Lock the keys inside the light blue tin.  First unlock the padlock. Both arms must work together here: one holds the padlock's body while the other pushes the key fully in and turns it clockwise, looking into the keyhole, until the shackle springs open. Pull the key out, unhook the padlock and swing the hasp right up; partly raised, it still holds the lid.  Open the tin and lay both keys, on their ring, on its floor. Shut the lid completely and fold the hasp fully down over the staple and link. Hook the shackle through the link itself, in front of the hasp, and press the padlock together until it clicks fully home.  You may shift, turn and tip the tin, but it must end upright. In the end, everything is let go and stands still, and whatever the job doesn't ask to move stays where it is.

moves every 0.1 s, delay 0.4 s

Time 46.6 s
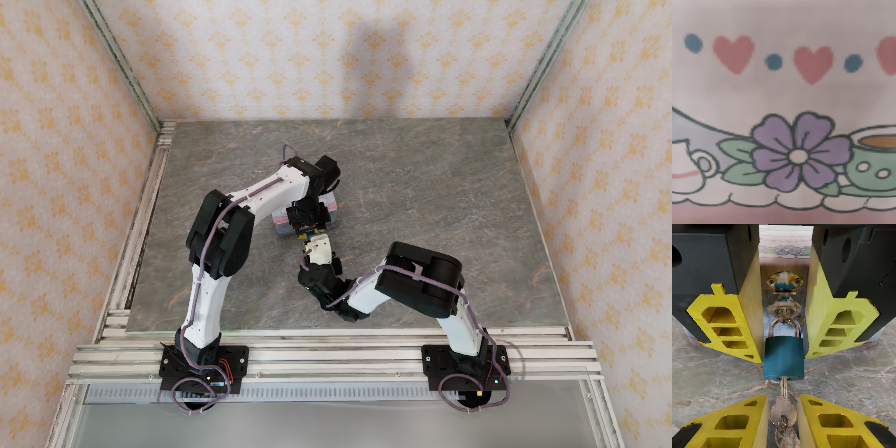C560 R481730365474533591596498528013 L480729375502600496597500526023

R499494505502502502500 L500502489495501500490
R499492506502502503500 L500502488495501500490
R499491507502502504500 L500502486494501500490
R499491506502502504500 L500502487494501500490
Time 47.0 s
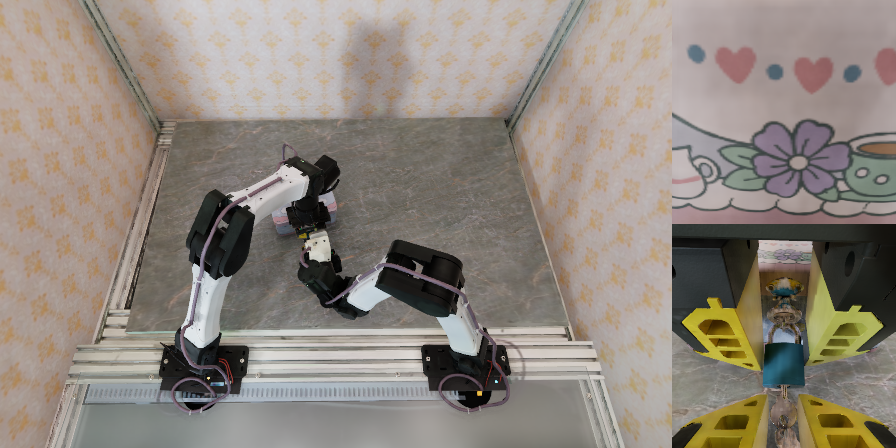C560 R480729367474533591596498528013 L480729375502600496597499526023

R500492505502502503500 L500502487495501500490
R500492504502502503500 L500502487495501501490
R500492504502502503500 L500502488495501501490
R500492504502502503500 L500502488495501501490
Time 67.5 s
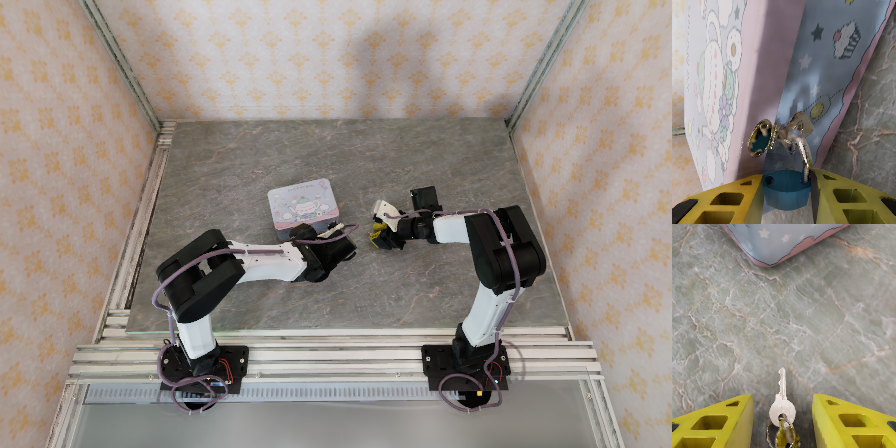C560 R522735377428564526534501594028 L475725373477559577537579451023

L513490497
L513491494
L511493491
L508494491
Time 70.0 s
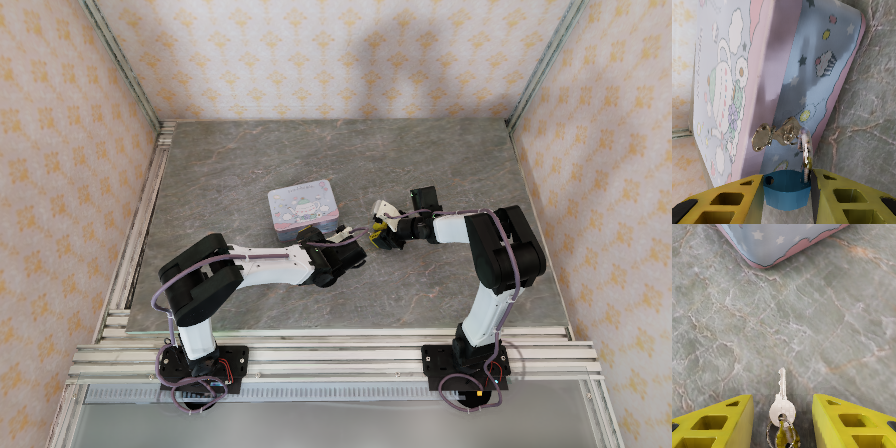C560 R522735377428564526535501594028 L480721368478559577537578450023

R489485508509516508500 L460505491498501502490
R487483510510518509500 L460504494
R486481512512520509500 L461503496
R486481510511518509500 L466505496
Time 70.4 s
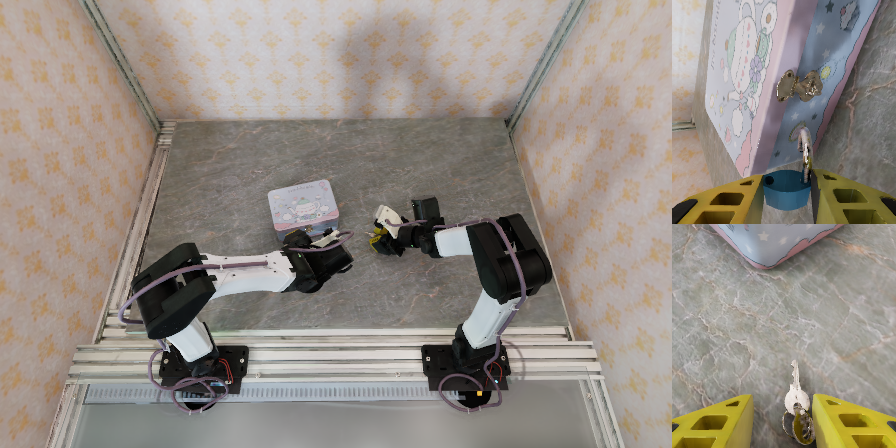C560 R521735374429561535544499590028 L471718364479559578538578451023

R484479510512519510500 L466506496498503499490
R484478512513521510500 L467508497497504499490
R485480510512520510500 L469510497497504499490
R484484509511521510500 L469509499497505499490
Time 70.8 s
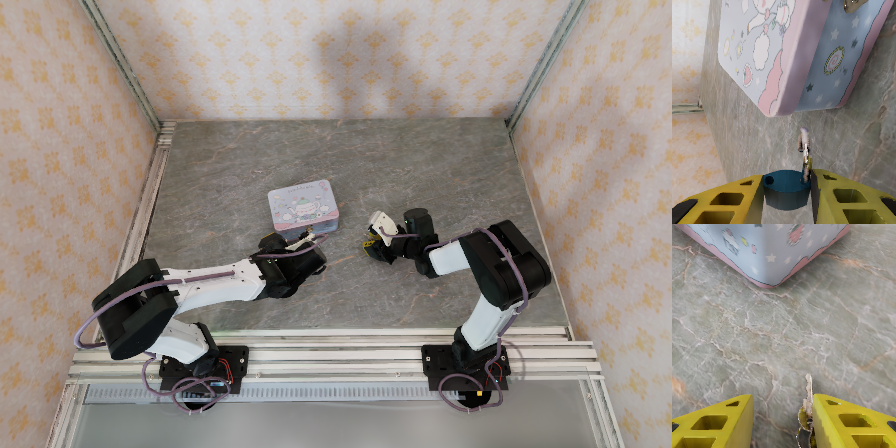C560 R517734371431555547555497584028 L457716361476558578537580452023

R485488509511523510500 L469509500497506498490
R487492507509522509500 L473510501497506498490
R487491507510523510500 L473509502497507498490
R487489508511525511500 L474509504497509499490
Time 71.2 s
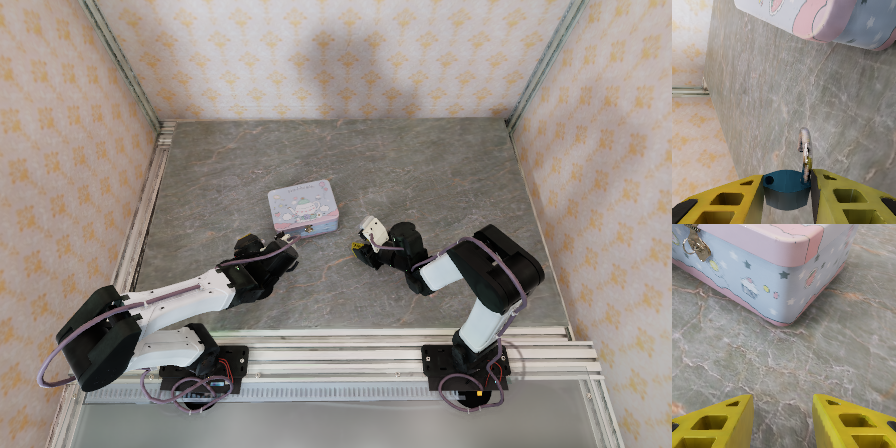C560 R510730369435546560565493576028 L444715360474557578538580454023

R487489508510523511500 L477509504497509499490
R482486509511524513500 L485508504498510498490
R477481512513527515500 L493508506499512498490
R472484511514529516500 L500508505499511497490
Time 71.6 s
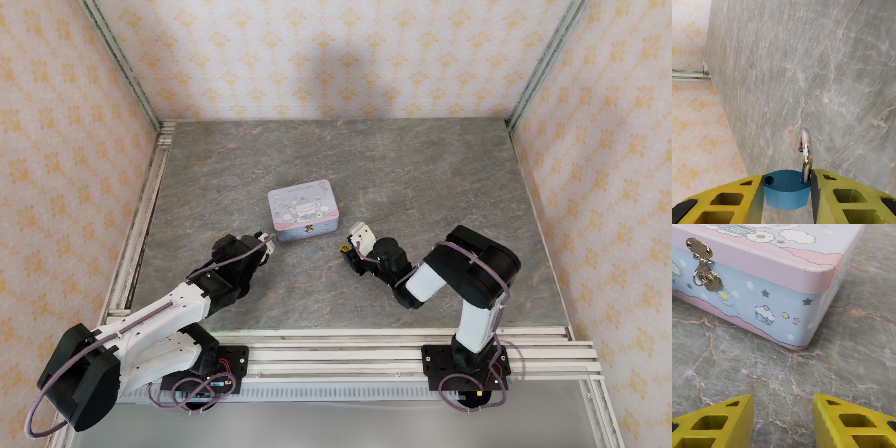C560 R503730367442538572575491565028 L430715360472558576540579454023

R476487510513528515500 L507507505500510497490
R489490511510525513500 L513506506501510497490
R496492511507521510500 L512506506501508497490
R497495510505517508500 L511505506502507496490
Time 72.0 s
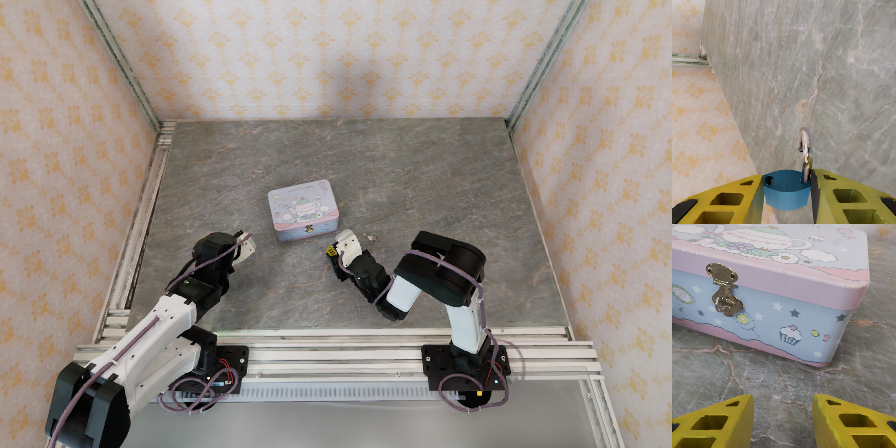C560 R493729366452528583585491552028 L420716359471560575539578452023

R493499508504513506500 L510505505502506496490
R493503505503510504500 L508504505502505497490
R494506504502508503500 L506501505502504497490
R494506503502507503500 L504498505502502498490
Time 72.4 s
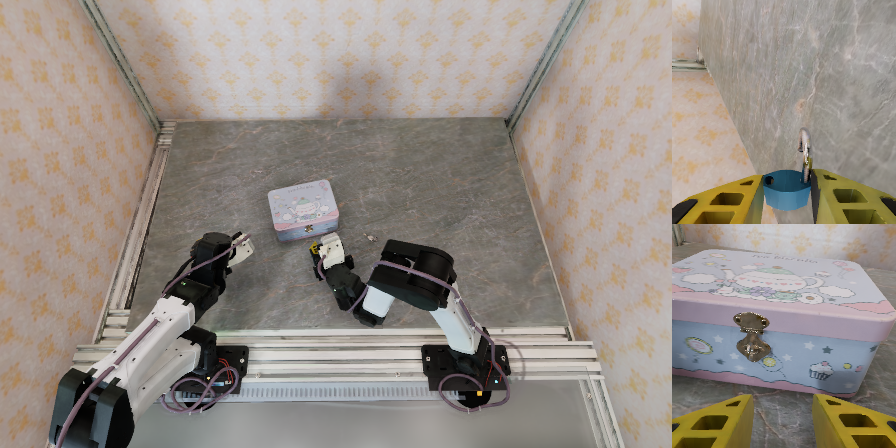C560 R486726368466516592593494536028 L420716360474561575537578450023

R494507503501506503500 L502499503
R493507502501506502500
R494508502501506502500
R496509502501505501500
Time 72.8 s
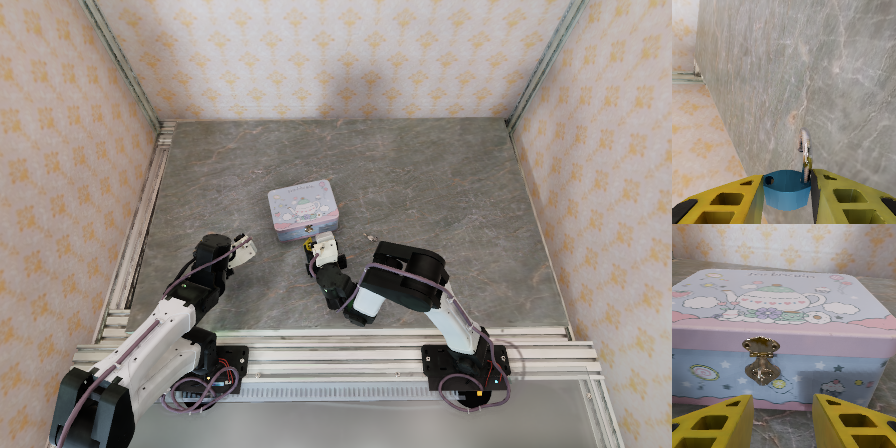C560 R483725369471512595596496529028 L422717360479561577537578449023

R500511501500504500500 L499501499
R502511501500504500500 L499501499
R501510501500504500500
R501510501500504500500
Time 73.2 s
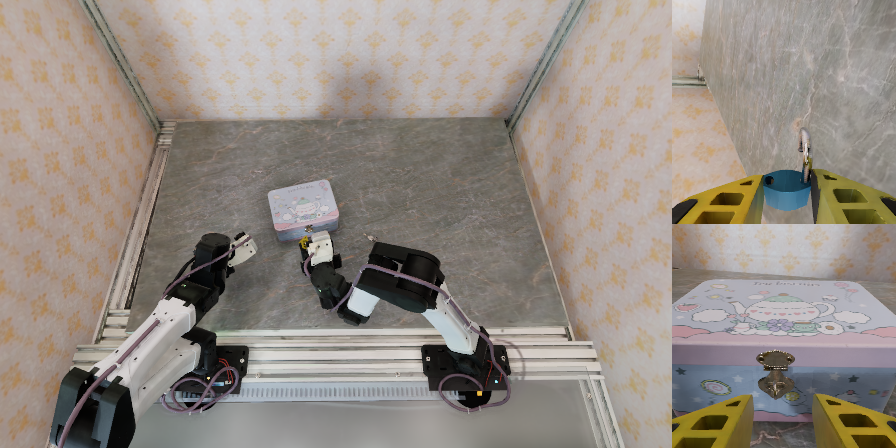C560 R480724370473510596596498527028 L423717361480560578537578450023

R501507500
R501502500
hold
hold
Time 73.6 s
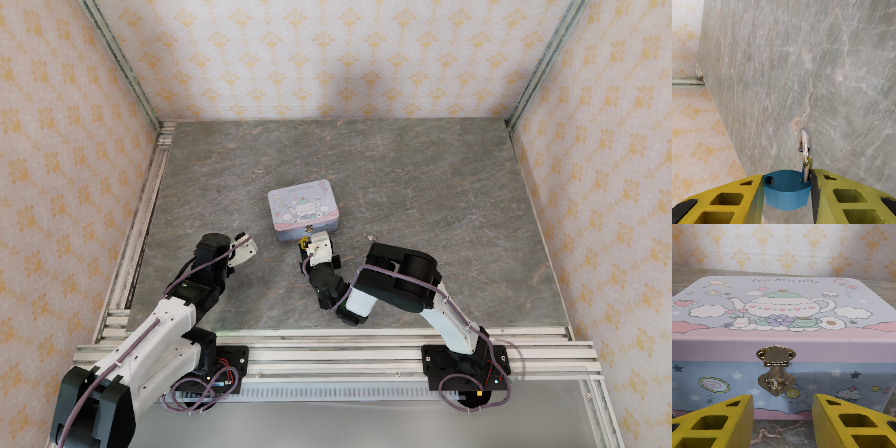C560 R480726370475510596597497525028 L423717361480560578537578449023

hold
hold
hold
hold
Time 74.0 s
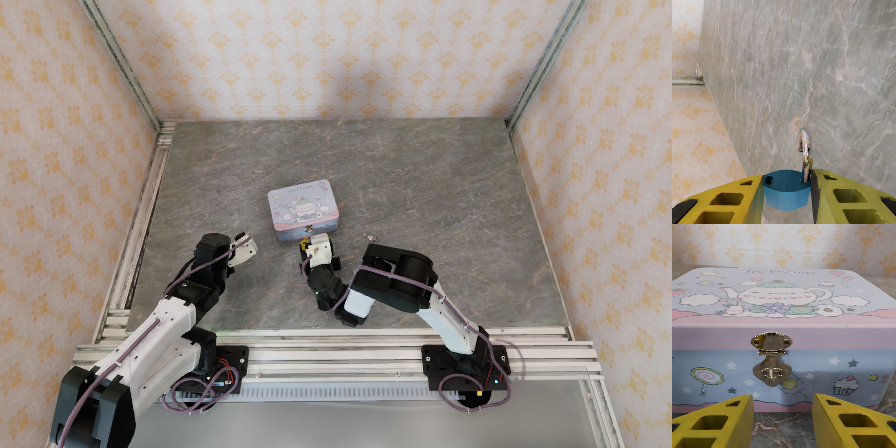C560 R480727370477510597597497523028 L423717361480560578537578449023

hold
hold
hold
R497501503500499500507
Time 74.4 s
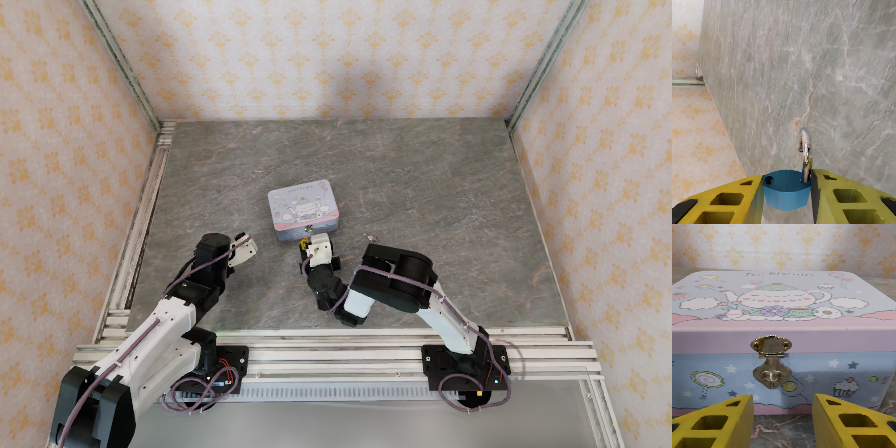C560 R480727370477510597597498523028 L423717361480560578537578449023

R494500506500498500507
R493500508
R494500509
R495501510499497499500
R497503509499497498500
R497504510499497497500
R496504510499497497500
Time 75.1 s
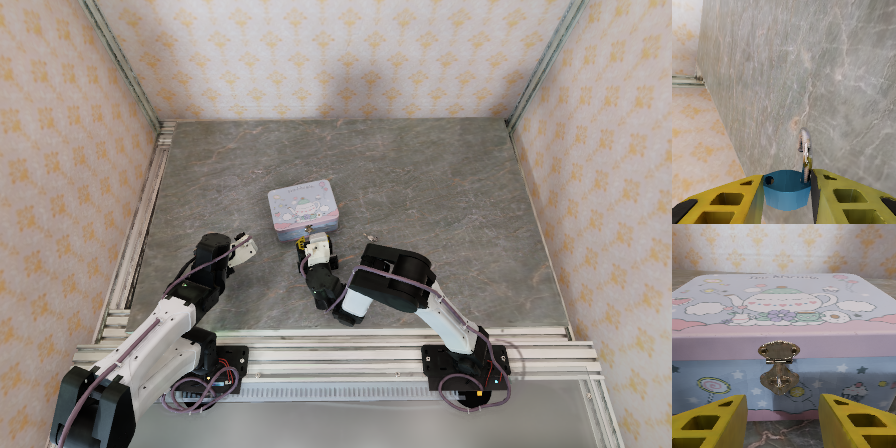C560 R479726371477509597597499523034 L423717361480560577537578449023

R497505508499497497500
R498505506499498496500
R499505504498498496500
R499505503498498496500
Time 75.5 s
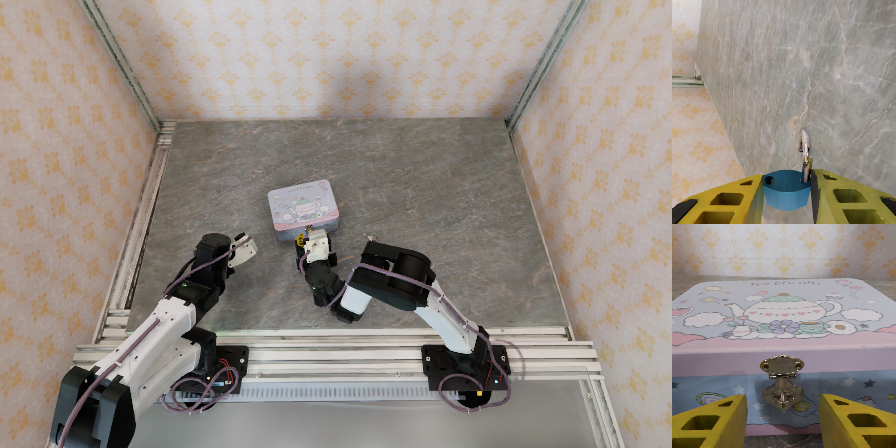C560 R478725373477508597597501523034 L423717361480560577537578449023

R499505503498498496500
R499505503498498496500
R500504503499498496500
R500502502499499497500
hold
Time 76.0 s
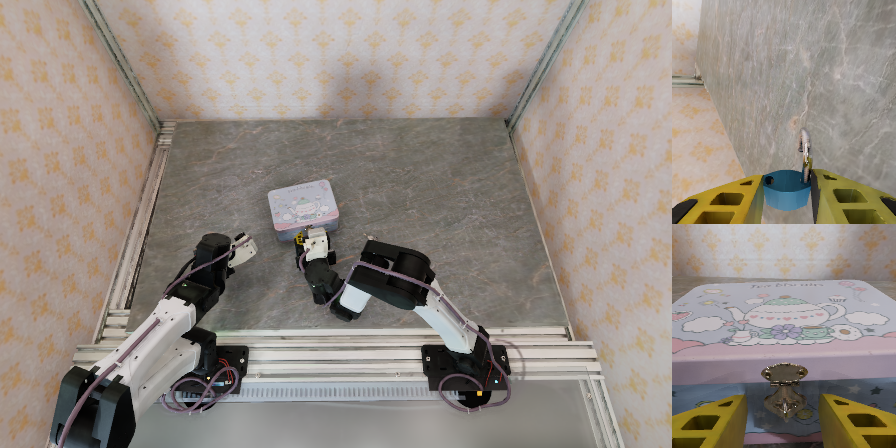C560 R477726374477508597597501523034 L423717361480560577537578449023

hold
R499497500
R499496500
R499496500
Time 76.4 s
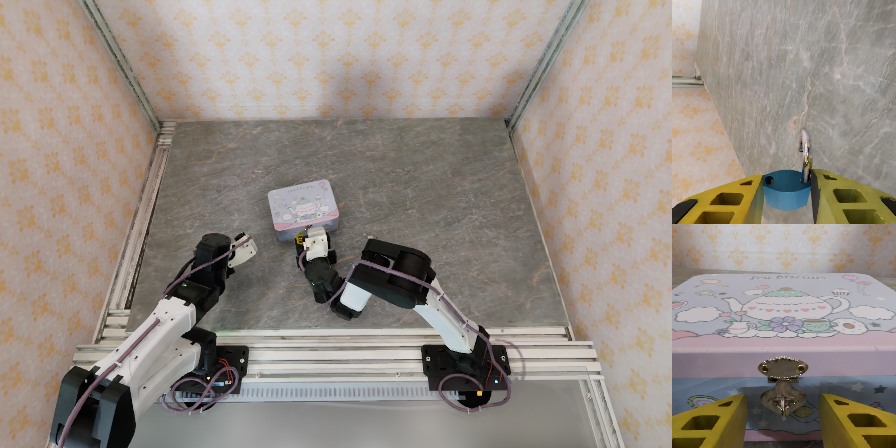C560 R478727374476510596597499525034 L423717361480560577537578449023

R500496501
R500496500
R500496500
R500496500
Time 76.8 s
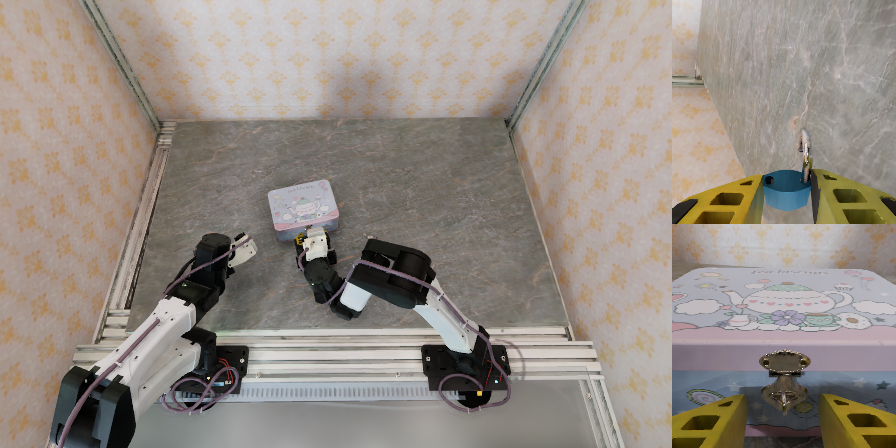C560 R478728374475511596597498525034 L423717361480560577537578449023

R500496500
R499496500
R499497500
R499497500
R499497500
R499497500
R499497500
R499497500
R499495501
R500494502
R500496502
R501499502
R501502502
R502503502
R502503502
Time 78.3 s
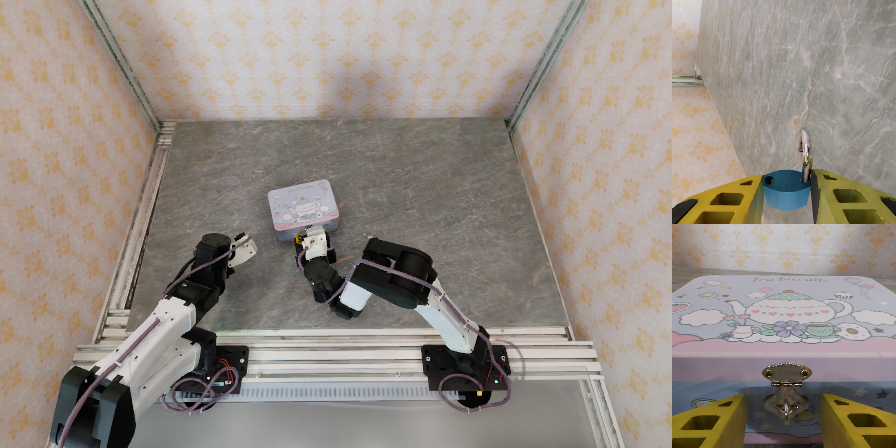C560 R477726375475510596597499525035 L423717361480560577537578449023

R502503502
R502503501
R501503500
R500503500
R500503500
R501502500
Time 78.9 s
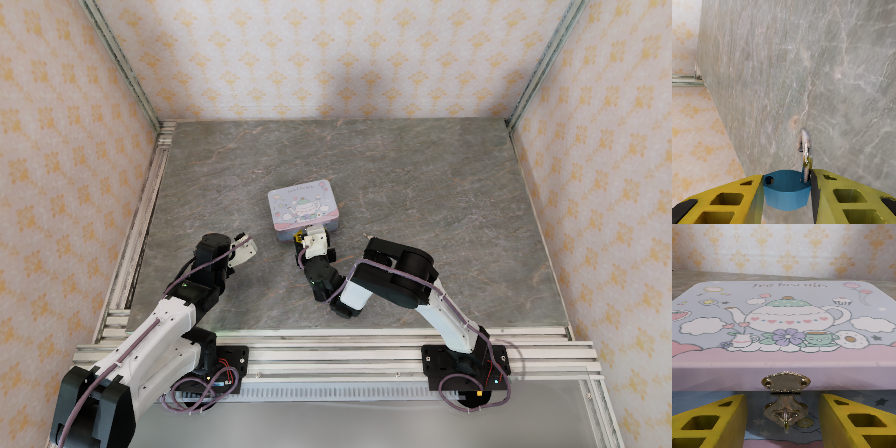C560 R477725375475510596597499525035 L423717361480560577537578449023

hold
hold
hold
R500501500500500500495
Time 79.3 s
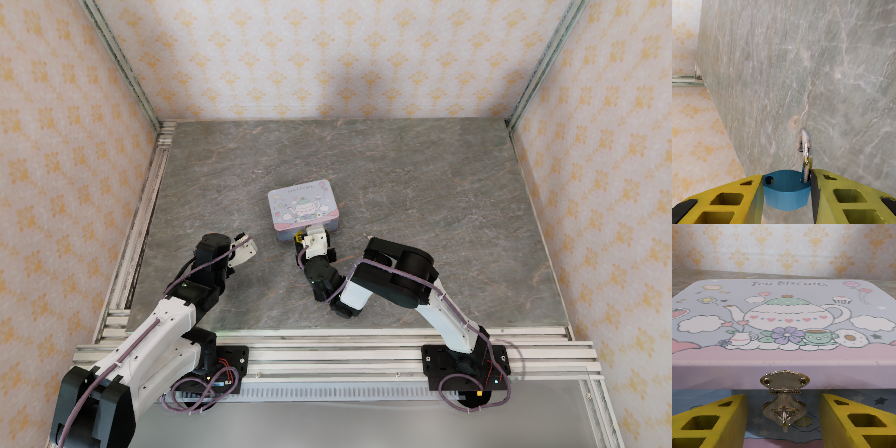C560 R477726375475510596597499525035 L423717361480560577537578449023

R500501500500500500495
R500501500500500500493
R500501500500500500493
R500501500500500500493
R500501500500500500493
R500501500500500500493
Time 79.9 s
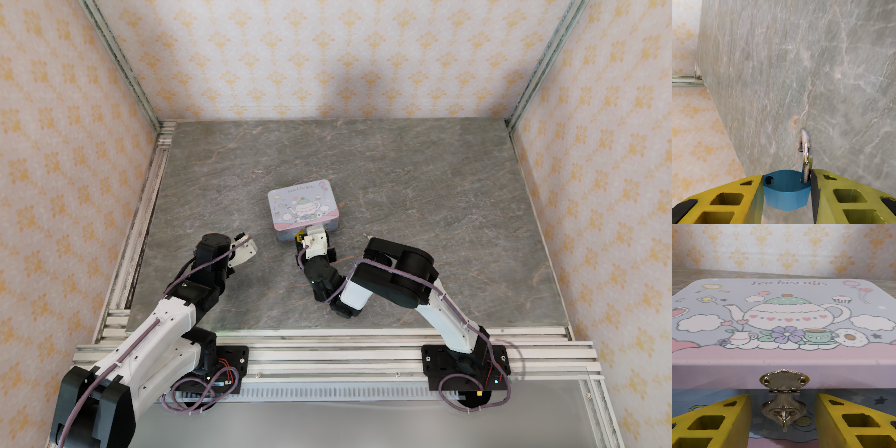C560 R477726375475510596597498525029 L423717361480560577537578449023

R500501500500500500495
R500501500500500500495
R500501500500500500506
hold
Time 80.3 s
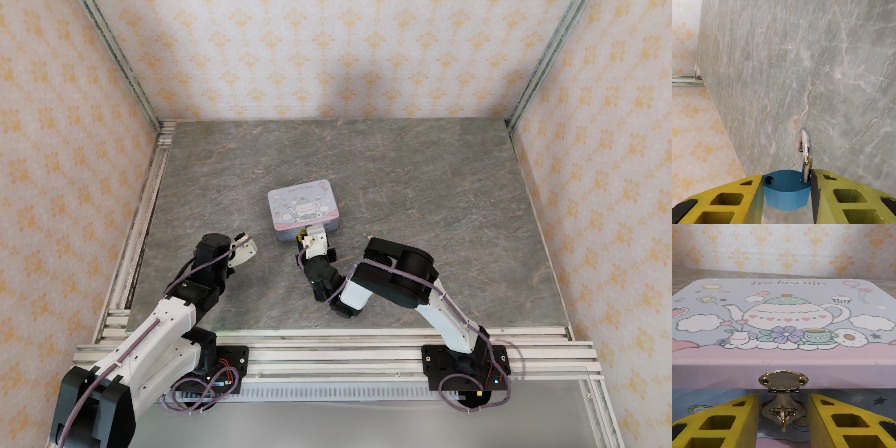C560 R477726375475510596597498525023 L423717361480560577537578449023

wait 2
R500501499493500498500
R501501498485500496500
R501501497478500494500
R501503496474499492500
R502505495472500492500
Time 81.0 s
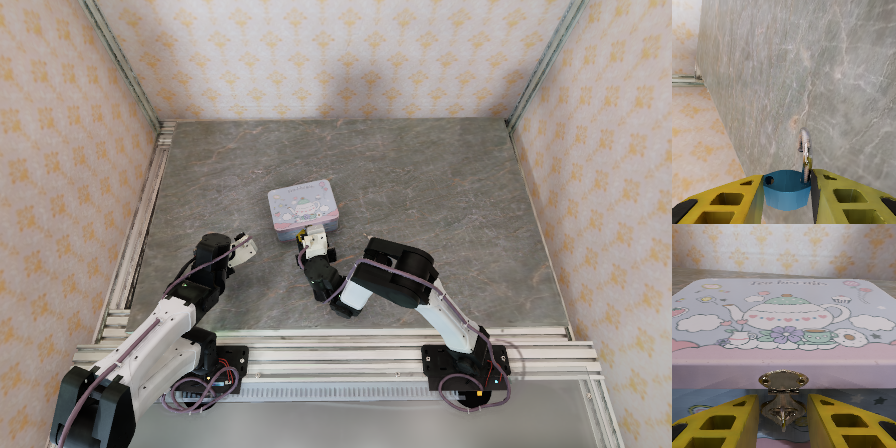C560 R477726375475511596597498525022 L423717361480560577537578449023

R504509494471500492500
R506510492470501491500
R508509491470501491500
R509506490470502491500
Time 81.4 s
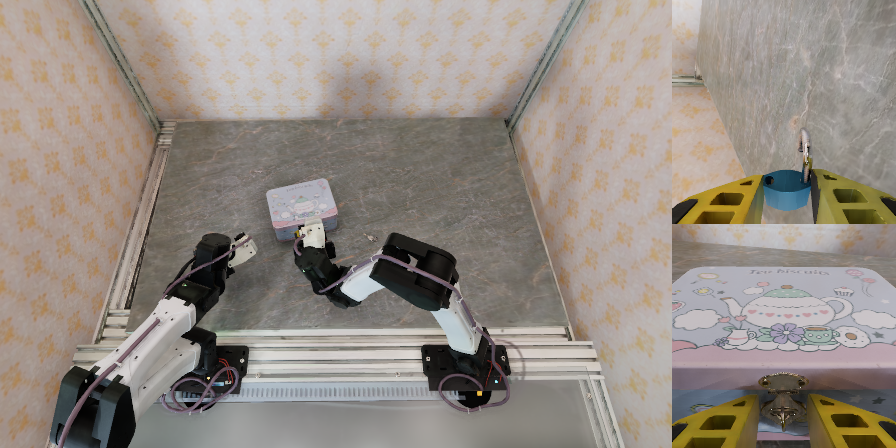C560 R476724375475528593596498526022 L423717361480560577537578449023

R510505489470502491500
R511504488470502491500
R512504487470502491500
R512506486470502491500
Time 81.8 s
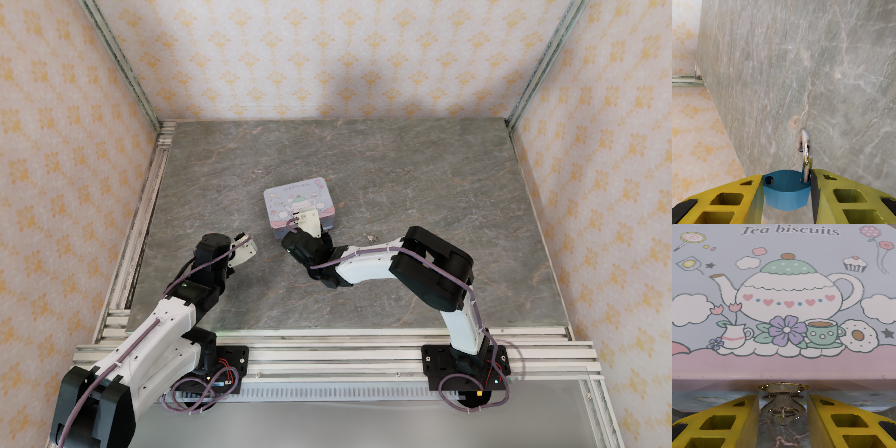C560 R475725376478554581596498528022 L423717361480560577537578449023

R512512485470502489500
R512519484469502487500
R513522483468501486500
R514520483475502489500
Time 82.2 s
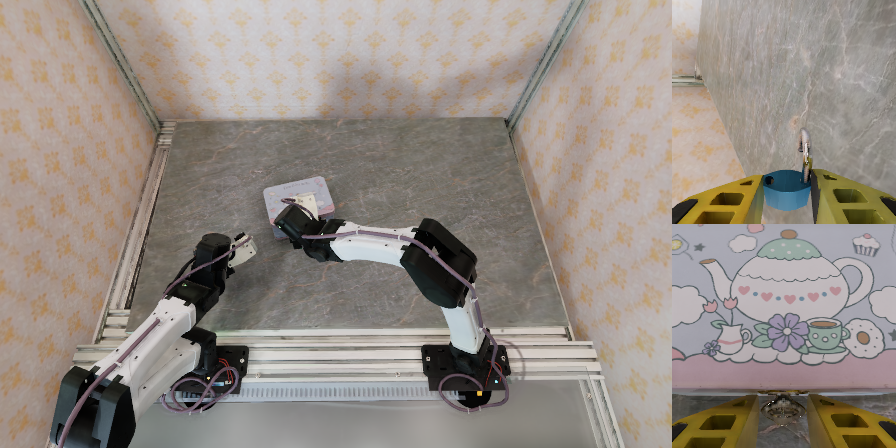C560 R475721376481574565596500528022 L423717361480560577537578449023

R515517483483502492500
R514515484489502493500
R510512488493502495500
R507510491495502496500
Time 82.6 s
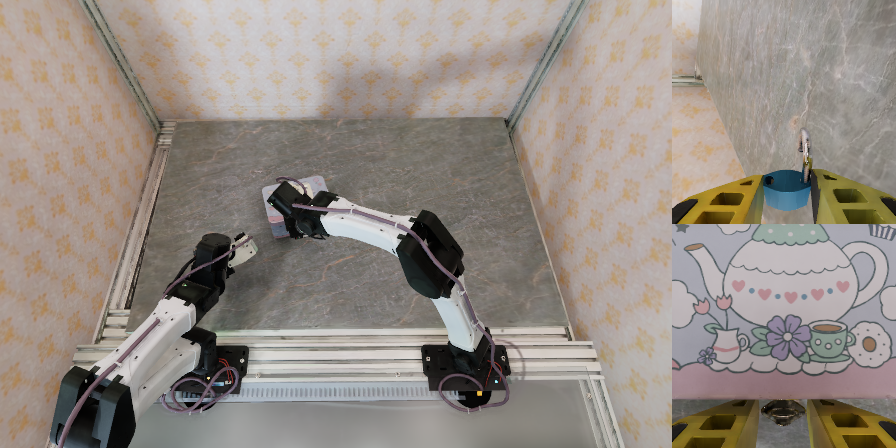C560 R475721376486588545596501528022 L423717361480560577537578449023

R506509493496503496500
R505509494496502497500
R503508496497502497500
R502506497
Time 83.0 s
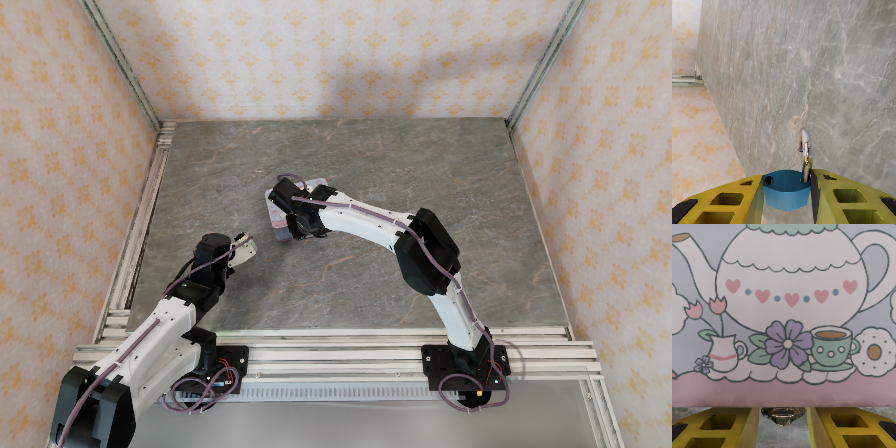C560 R477722373489592537596500528022 L423717361480560577537578449023

R501503498
hold
hold
hold
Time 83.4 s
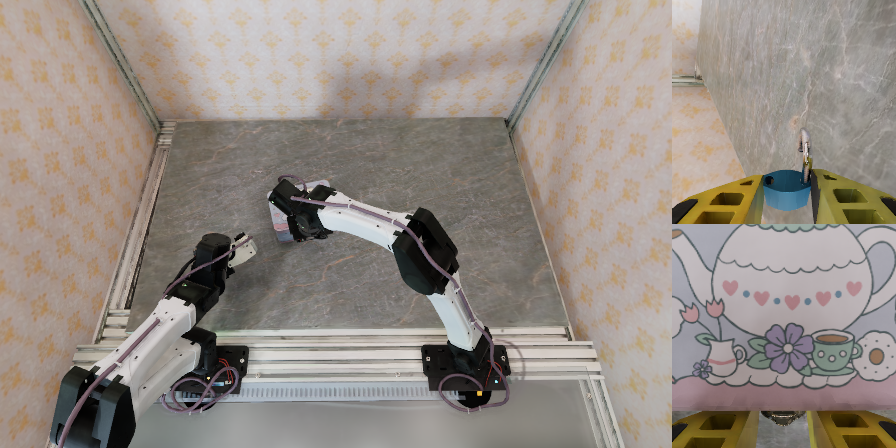C560 R478724372492594534596499526022 L423717361480560577537578449023

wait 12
R501501500500500500525
R501501500500500500525
R500500501501500500514
R499497501
R499496501
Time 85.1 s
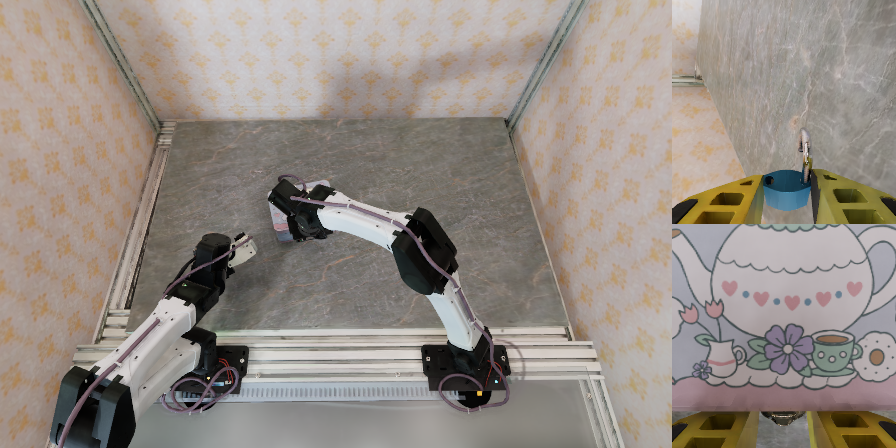C560 R478724372492594534597499526027 L423717361480560577537578449023

R499497502
R499496502
R498495503
R498495502
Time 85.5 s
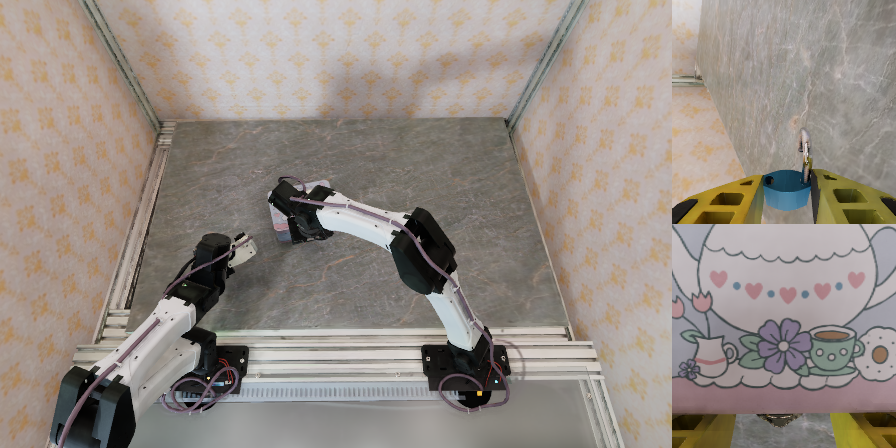C560 R479725372493594533597498526046 L423717361480560577537578449023

R499495502
R498495502
R498495502
R497494502
R497494502
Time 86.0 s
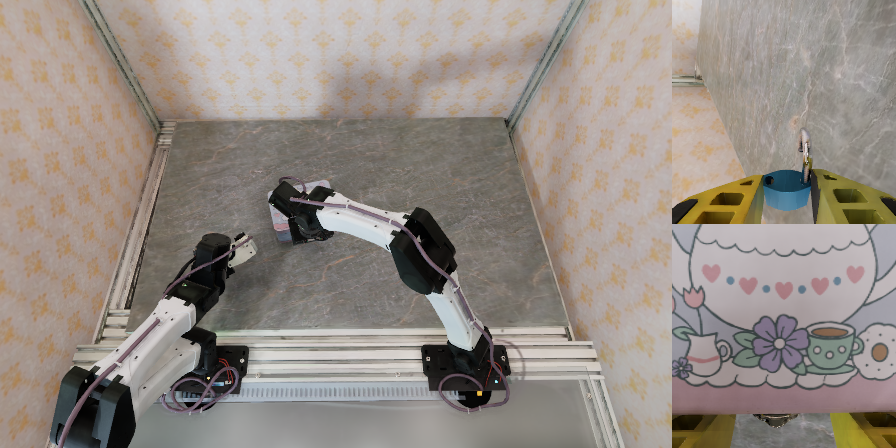C560 R479726371494594532597497526046 L423717361480560577537578449023

R497495502
R498495502
R498495501
R499495501
R499496501
R499496501
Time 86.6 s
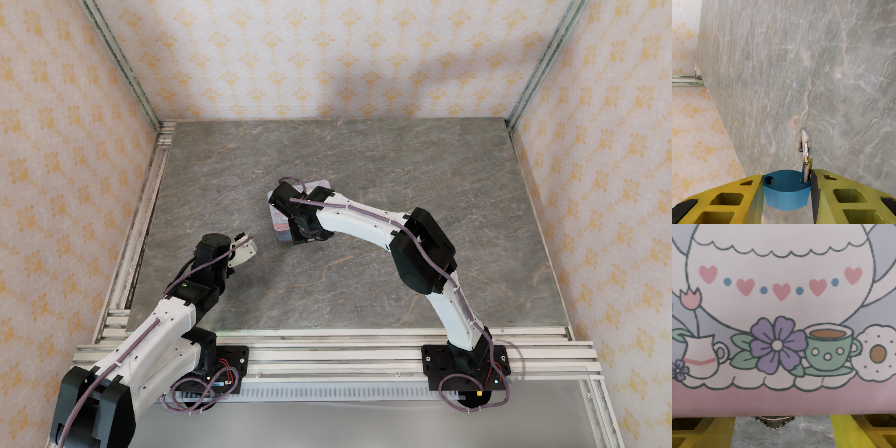C560 R479726372494594533597497525046 L423717361480560577537578449023

R499496501
R499497500
R500498500
hold
hold
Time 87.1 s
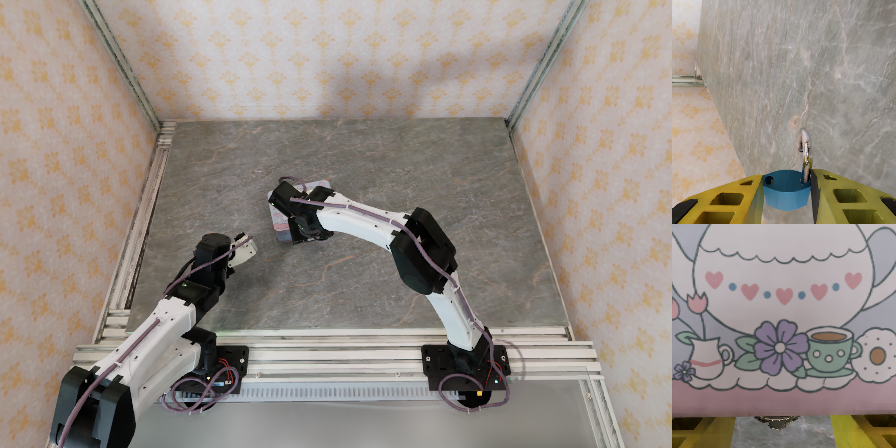C560 R479725372493594533597498525046 L423717361480560577537578449023

hold
R500502500507499502500
R500504499514499504500
R500504499521499506500
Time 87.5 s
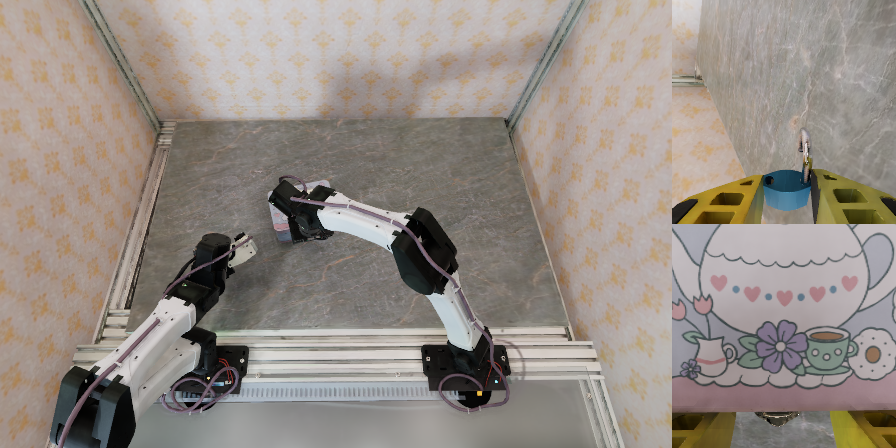C560 R479725372493594534597498525046 L423717361480560577537578449023

R493502502525499508500
R489500506527500509500
R488498510529500510500
R489496510529500511500
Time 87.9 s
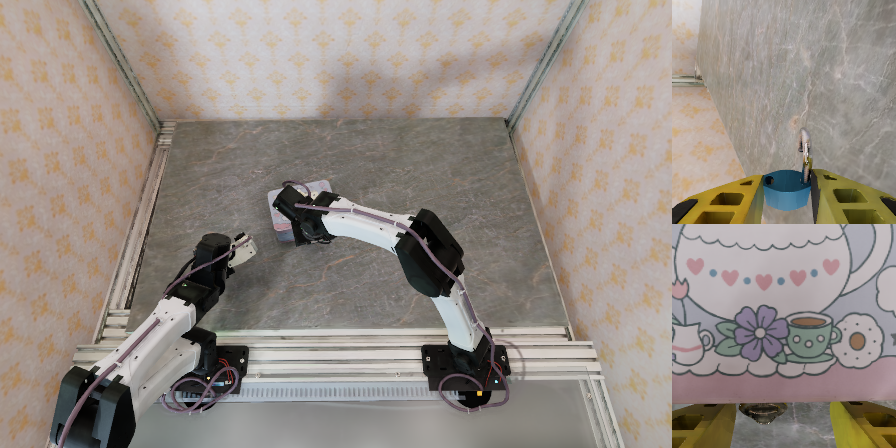C560 R481726371492592539597497525046 L423717361480560577537578449023

R490494510530500511500
R489492510530500511500
R489490510531500511500
R489489508531500512500
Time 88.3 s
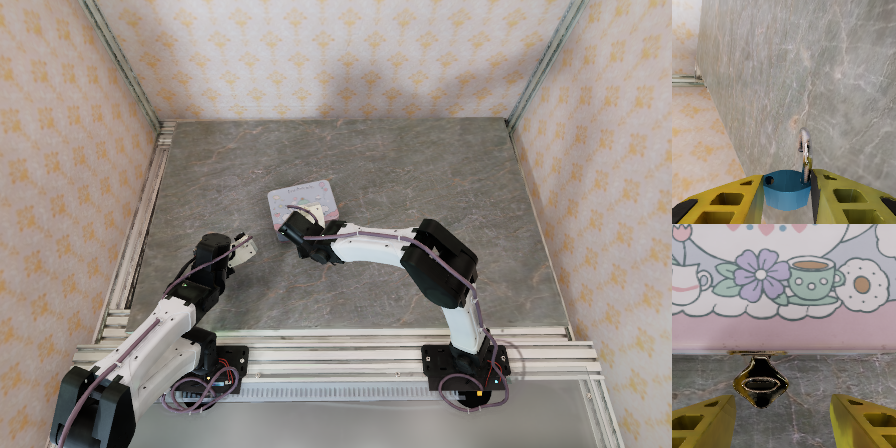C560 R482729369487580559597496526046 L423717361480560577537578449023

R490490507531500511500
R491493506530500511500
R494500505530501509500
R497504502529501508500
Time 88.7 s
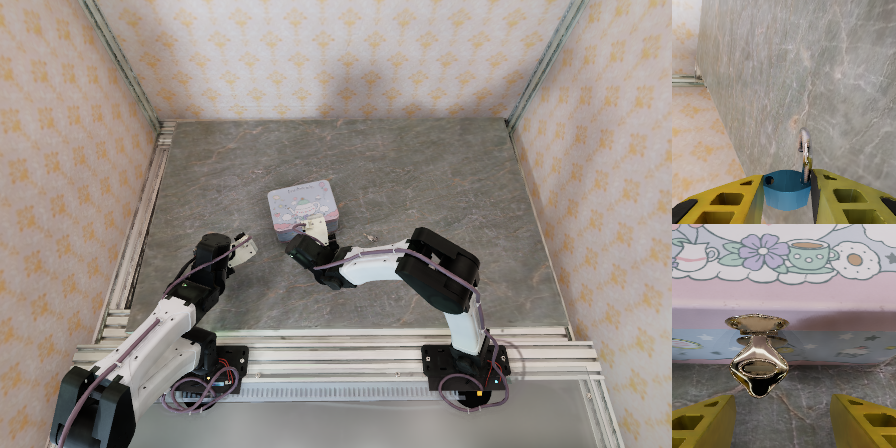C560 R481731369481561577596497526046 L423717361480560577537578449023

R498502501529501508500
R498496500521500507500
R498492500514500506500
R499491500508500504500
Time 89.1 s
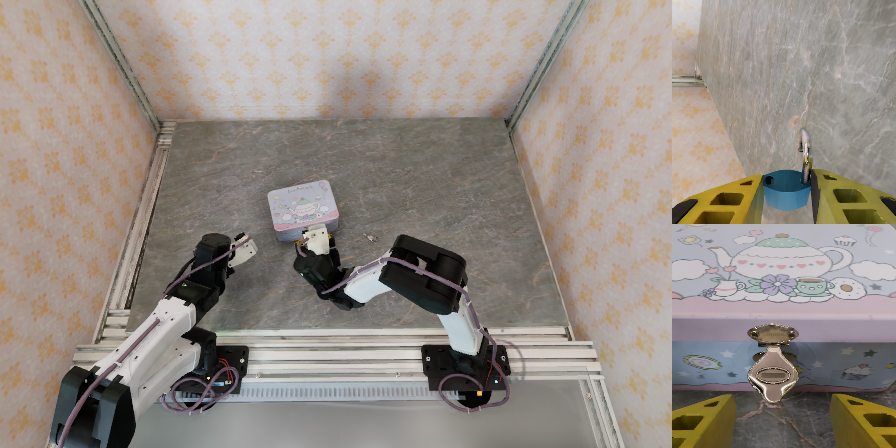C560 R480730370476536590596498526046 L423717361480560577537578449023

R499500498505500502500
R500507497
R500510497
R500512497500499497500
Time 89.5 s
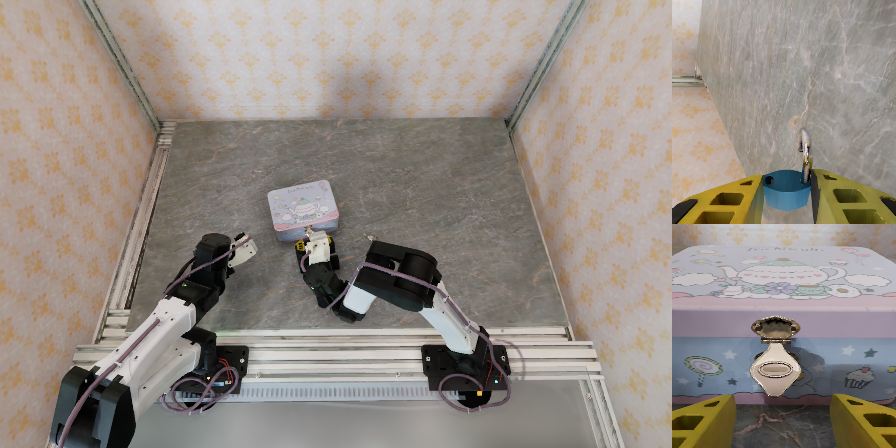C560 R479729371475517595597499525046 L423717361480560577537578449023

R500510498
R500506498
R500503499
R500502499
